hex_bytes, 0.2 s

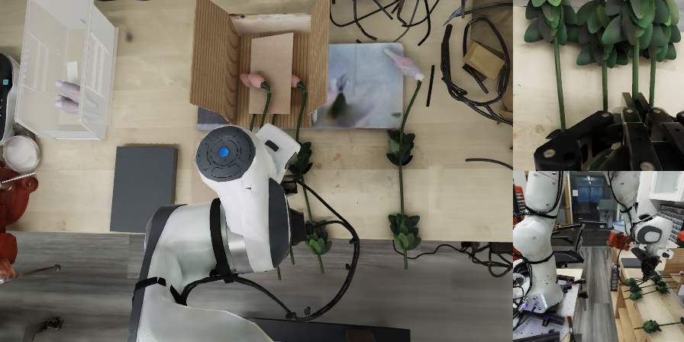R -105 811 50, 1 100 -9, -99 0 -12, 7. Camera 865, -15 98 12, 99 15 0

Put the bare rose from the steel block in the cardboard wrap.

800800800800800800ABA
